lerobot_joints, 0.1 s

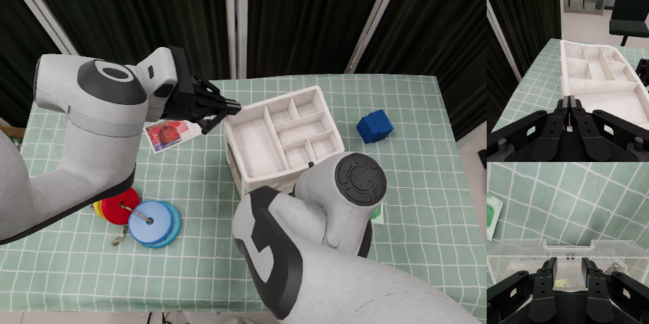R joints -29 -13 54 -163 41 164 96, 386 -134 126, 19 10 -98, -42 91 1, 31. L joints -26 -2 13 -138 -84 136 79, 520 23 263, 29 -78 -56, -94 -35 0, 1. Camera 168 -31 847, 38 3 -93, 9 -100 1
{"right_j1.pos": -29.3, "right_j2.pos": -12.9, "right_j3.pos": 53.6, "right_j4.pos": -162.6, "right_j5.pos": 40.9, "right_j6.pos": 163.5, "right_j7.pos": 96.2, "right_grip.pos": 37, "left_j1.pos": -25.8, "left_j2.pos": -2.2, "left_j3.pos": 13.4, "left_j4.pos": -138.3, "left_j5.pos": -83.8, "left_j6.pos": 135.8, "left_j7.pos": 78.5, "left_grip.pos": 2}

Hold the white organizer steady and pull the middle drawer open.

{"right_j1.pos": -29.1, "right_j2.pos": -14.4, "right_j3.pos": 53.6, "right_j4.pos": -163.3, "right_j5.pos": 41.0, "right_j6.pos": 162.4, "right_j7.pos": 96.3, "right_grip.pos": 37, "left_j1.pos": -25.9, "left_j2.pos": -1.7, "left_j3.pos": 13.3, "left_j4.pos": -138.5, "left_j5.pos": -83.8, "left_j6.pos": 136.3, "left_j7.pos": 78.7, "left_grip.pos": 0}
